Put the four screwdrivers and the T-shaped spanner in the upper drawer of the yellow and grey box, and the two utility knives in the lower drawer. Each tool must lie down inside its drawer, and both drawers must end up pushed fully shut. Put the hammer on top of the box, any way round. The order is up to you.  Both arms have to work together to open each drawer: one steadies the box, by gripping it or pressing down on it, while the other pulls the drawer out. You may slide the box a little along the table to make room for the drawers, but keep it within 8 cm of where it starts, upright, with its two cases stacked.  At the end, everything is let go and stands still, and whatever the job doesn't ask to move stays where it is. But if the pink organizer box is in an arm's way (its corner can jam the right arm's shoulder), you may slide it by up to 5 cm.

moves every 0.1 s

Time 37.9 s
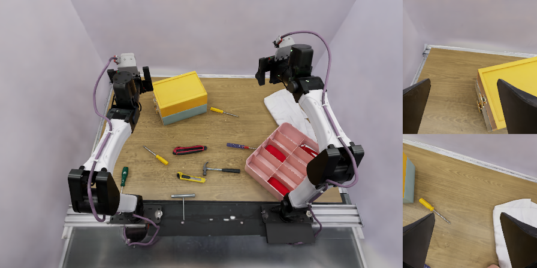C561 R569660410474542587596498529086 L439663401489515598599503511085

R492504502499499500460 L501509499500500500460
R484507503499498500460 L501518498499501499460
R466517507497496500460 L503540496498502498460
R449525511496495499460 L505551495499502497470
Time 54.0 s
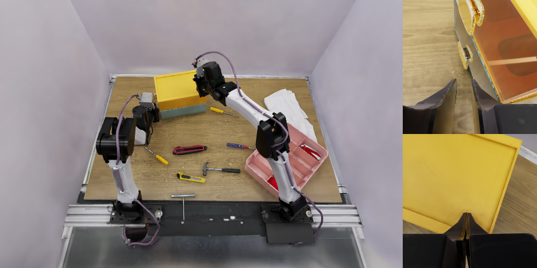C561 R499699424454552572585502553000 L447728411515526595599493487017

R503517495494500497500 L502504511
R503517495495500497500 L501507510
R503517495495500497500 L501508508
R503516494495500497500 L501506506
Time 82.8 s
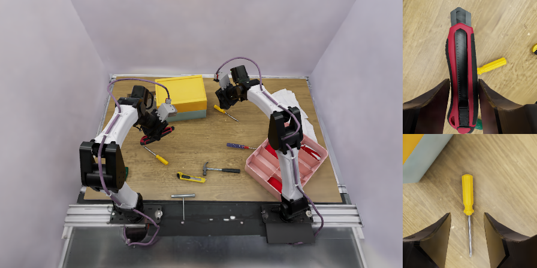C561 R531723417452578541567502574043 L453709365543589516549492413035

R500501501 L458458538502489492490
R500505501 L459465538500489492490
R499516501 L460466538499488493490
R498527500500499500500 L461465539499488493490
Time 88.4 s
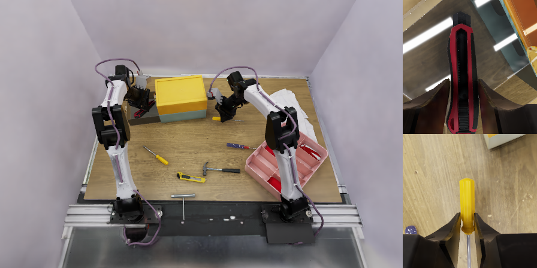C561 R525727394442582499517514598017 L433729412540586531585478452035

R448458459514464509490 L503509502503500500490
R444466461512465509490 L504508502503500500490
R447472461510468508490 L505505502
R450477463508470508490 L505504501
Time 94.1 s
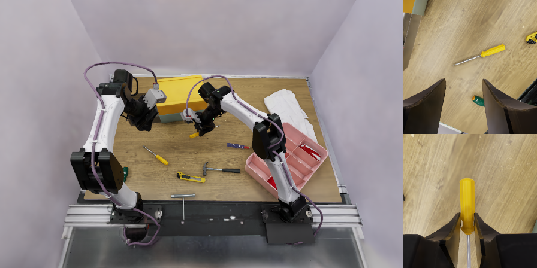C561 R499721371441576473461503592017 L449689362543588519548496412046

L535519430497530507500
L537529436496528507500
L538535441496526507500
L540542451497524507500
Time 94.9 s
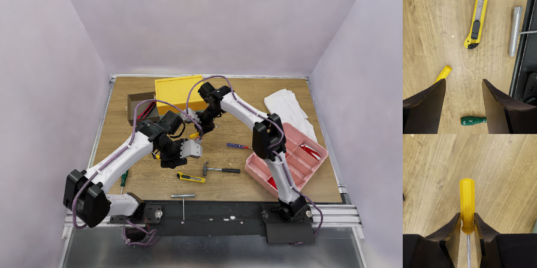C561 R499721371441576473461503592017 L476706330538593496492499400046

L547552476502516506500
L538547481501512505500
L529540486500508505500
L515528495500503504500
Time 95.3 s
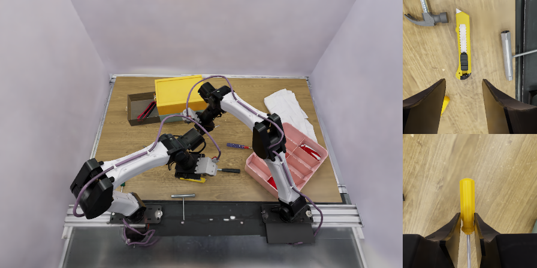C561 R499721371441576473461503592017 L489716324535594493476502403046

L507520499499500504500
L500517499498499504500
L497517497497499505500
L496517496496500505500
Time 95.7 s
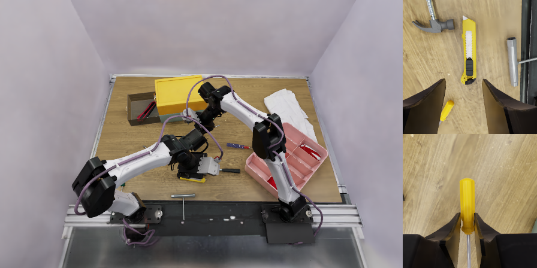C561 R499721371441576473461503592017 L491716326536593495476504403046

L495517495496500506500
L495515495496500505500
L496510496498500503500
L499503498
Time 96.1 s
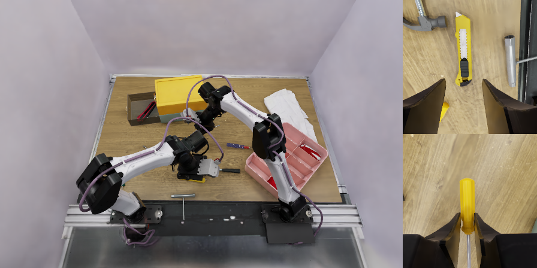C561 R499721371441576473461503592017 L489721324532595492477500403046

hold
hold
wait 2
R500510500 L500514501
R500519500 L501527501
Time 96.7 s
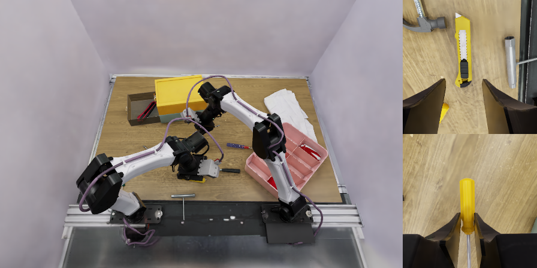C561 R498721372441576474461502592017 L489722324532594492476500403046

R500526500 L500536501500499500500
R502531497 L502535502
R502526496 L505522505
R502525497 L506515506502499498500
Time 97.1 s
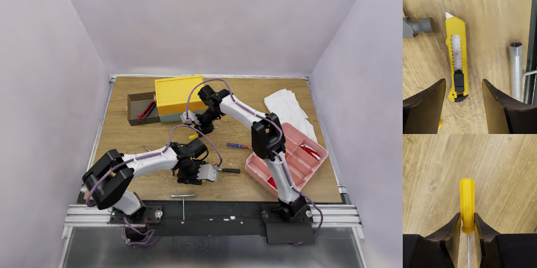C561 R498726373441576474461501592017 L489732324530595491477498403046

R502524496 L506511505
R503525495 L503512503
R503526494 L501512502
R503524495 L500511501
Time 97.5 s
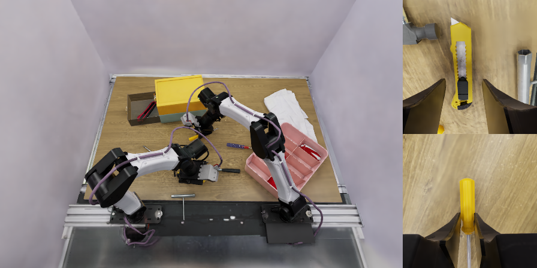C561 R498731373440576475461500592017 L490735325531595493477500403046

R503522495 L500510501
R504520495 L499510501
R504520494 L499510500
R504519493498500498490 L499508500
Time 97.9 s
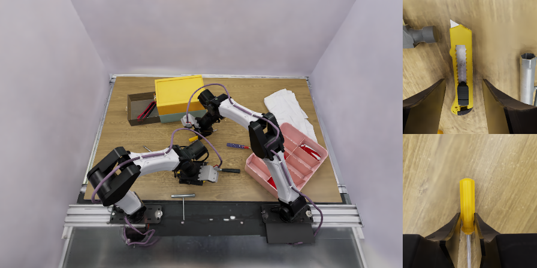C561 R497733373440576475461500592017 L490737325532595493477500403046

R504517493497500498490 L499506501
R505514493497500498490 L499506500
R505512493497500498490 L499506500
R504510493498500498490 L499505500
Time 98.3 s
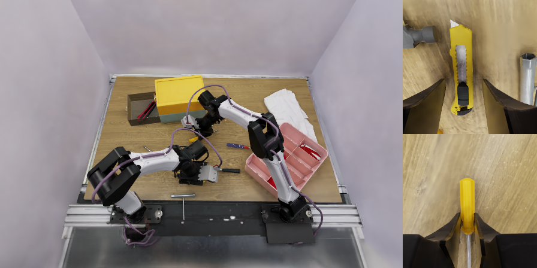C561 R498735373440576475461500592017 L490737325532595493478500403046

R504510493498500498490 L499505500
R504509494 L499506500
R503505496 L499506500
R501501498 L499506500
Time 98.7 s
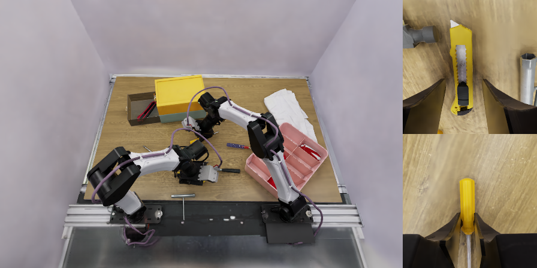C561 R499737372441577474461502592017 L490737325532595493478500403046

R501501499 L499506500
R501501499 L499505500
R501501499 L499505500
R501501499 L499505500
R501501498 L499506500
L499506500
R501501499 L499505500
L499505500
L499506500
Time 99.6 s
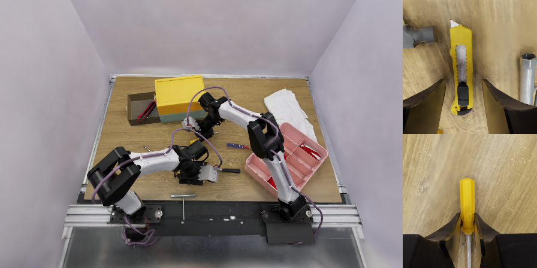C561 R499737372441577474461502592017 L490737325532595493478500403046

R501501499499500500517 L499506500499500500460
R501501498499500500517 L499506500499500500460
R501501499499500500517 L500505501500501500465
R500500500 L500500500500500500479
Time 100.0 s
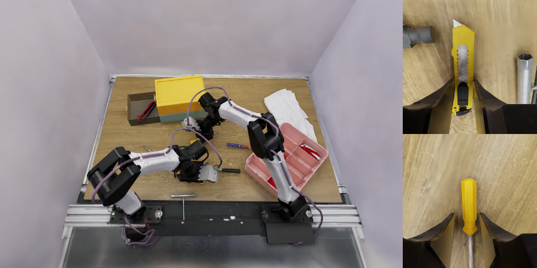C561 R499737371441576473461503592033 L490737324532594492478499402022

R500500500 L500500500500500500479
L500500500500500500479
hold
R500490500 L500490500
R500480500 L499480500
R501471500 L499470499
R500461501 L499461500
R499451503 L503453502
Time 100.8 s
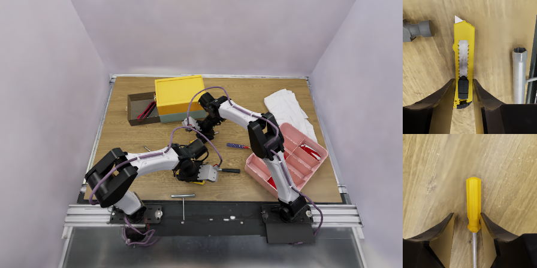C561 R500736370443577471462506592033 L489733324531595491479498402010

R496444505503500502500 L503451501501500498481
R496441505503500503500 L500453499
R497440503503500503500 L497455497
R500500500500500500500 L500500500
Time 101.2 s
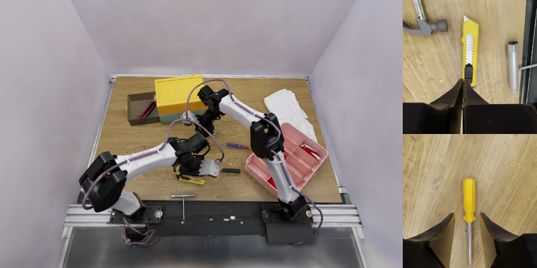C561 R499726372443577472462505592033 L490723325532594492479499402000

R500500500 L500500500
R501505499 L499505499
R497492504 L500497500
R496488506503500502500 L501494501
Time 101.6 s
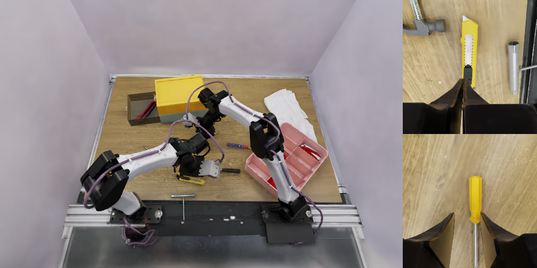C561 R500730370445578470462509592033 L490725325531595492479498402000

R495488505503500502500 L501494501
R496488506503500502500 L501494501501500499540
R496488506503500503500 L501494500501500499540
R496488506503500503500 L501494500501500499540
R496489505502500502500 L501494500501500499510
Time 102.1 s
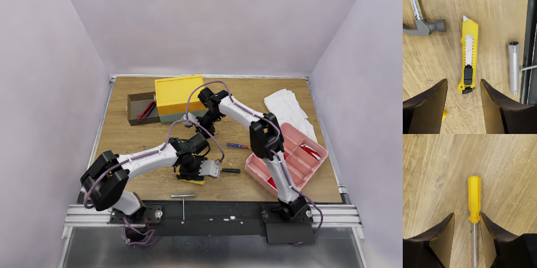C561 R500729370444578471462508592033 L490725325531595492479499402043

R496490504502500502500 L501494500501500499507
R497493502 L501494500
R500498499 L501494500
R501500497 L501496500
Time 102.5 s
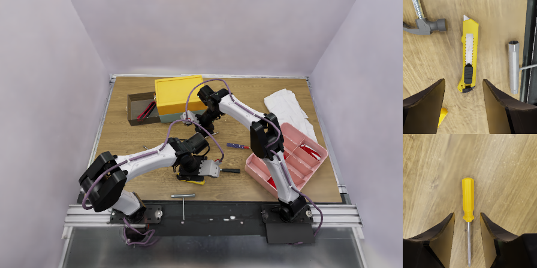C561 R499727372443577472462505592033 L490724325532595493479499402047

R501500497 L501497500
R501492497 L501504499
R501485497 L501510498500501499500
R501477498 L501516497
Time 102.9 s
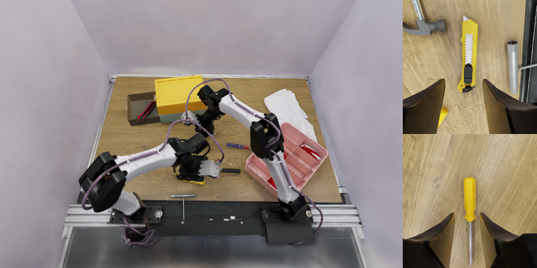C561 R499726372443577472462506592033 L491724325532594493478500402047

R500471499 L500521496501502499500
R500469499 L498527494
R501470497 L497528494
R502472496 L498527497
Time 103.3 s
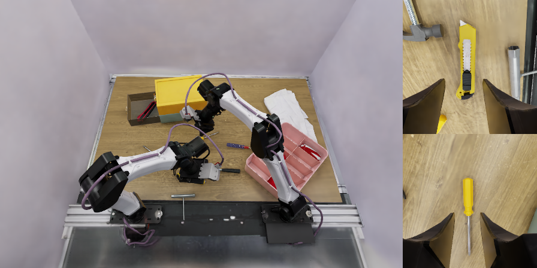C561 R499718373443577473462504592033 L491728324533594494477502403047

R502475496 L498527499
R502480496 L497526499
R502487496 L496523498
R502492496 L496520497
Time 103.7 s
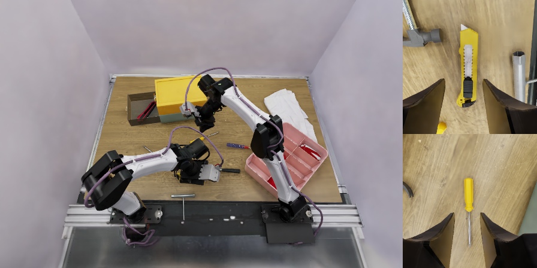C561 R499712372442577473462504592033 L492731324534594494477503403047

R502495496 L495520497
R501493497 L494521496
R500491499 L493523496498500502500
R500492499 L493523496498500502500
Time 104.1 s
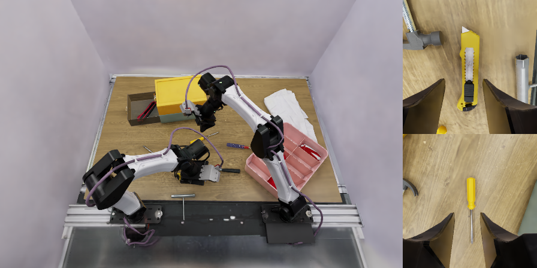C561 R499708372442577473462504592033 L492733324535594495477503403047

R501497499 L494520496498500502500
R501504498 L494517496498500502500
R501510498497500499500 L494515496498500502500
R500511498497500499500 L493514496497500503500
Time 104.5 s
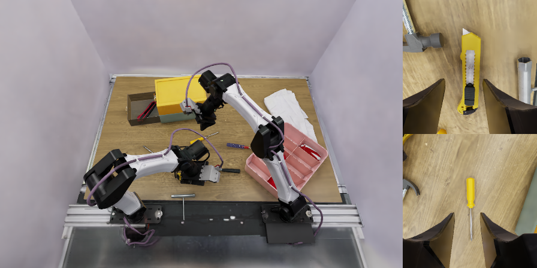C561 R499705372442577474462503592033 L492734325535593495477504403047

R500511499497500499500 L492515495497500503500
R500511499497499499500 L492515495497500503500
R500511499497499499500 L493513495498500503500
R499510499 L496507497
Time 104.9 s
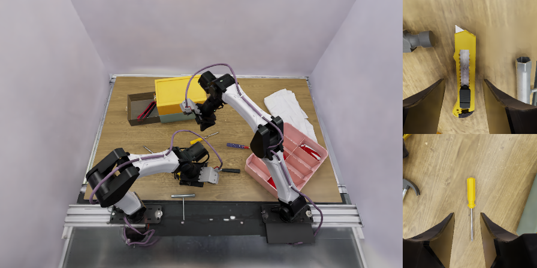C561 R499707371443577473462505592033 L491737323533594493476501403047

R499506499 L499503499
L499503500
R499495501 L499503499
R498494501 L499503499
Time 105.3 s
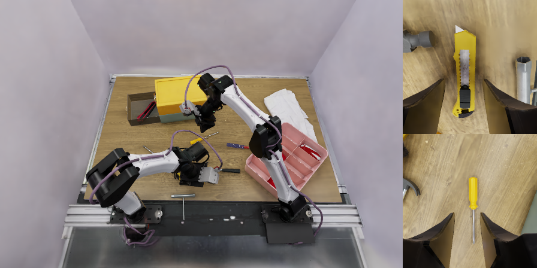C561 R499709371444577471462507592033 L491737323533594493476501403047

R498494501 L499503499
R498496500 L499503500
R499498500 L499503500
L499503499
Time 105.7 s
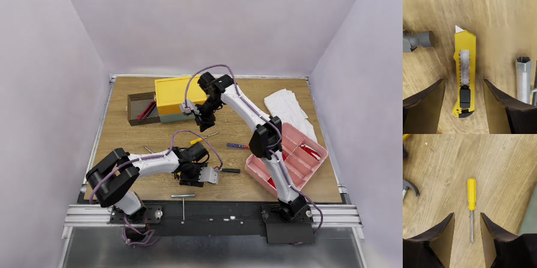C561 R499708371443577472462505592033 L491737323533594493476501403047

L499503499
L499503500
R501499500501500500467 L499503500499500500460
R501499500500501500467 L499503499499500500460
R501500499500501500477 L499503501500500500462
